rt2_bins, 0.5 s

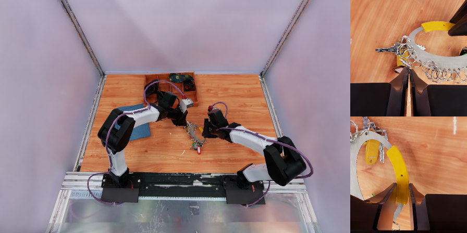R 253 -130 44, 50 29 -82, 13 -96 -26, 18. L 305 -20 69, 12 -77 -63, -88 -38 30, 4. Camera -167 19 944, 51 2 -86, 1 -100 -1

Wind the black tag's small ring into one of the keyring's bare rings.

0 129 128 128 128 128 128 255 129 127 128 128 128 128 255
